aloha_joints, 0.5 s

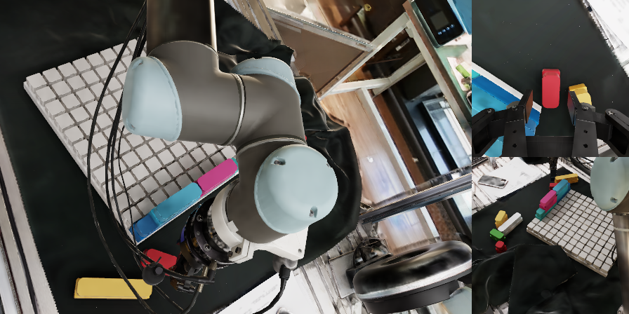R joints -19 -51 54 -92 -90 -70, 745 -154 98, 1 -1 -100, 79 -62 1, 46. Camera 775 -386 768, -21 52 -83, 40 82 41
[-0.336, -0.894, 0.943, -1.610, -1.575, -1.228, 0.53]

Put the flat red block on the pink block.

[-0.341, -0.877, 0.958, -1.635, -1.570, -1.217, 0.53]
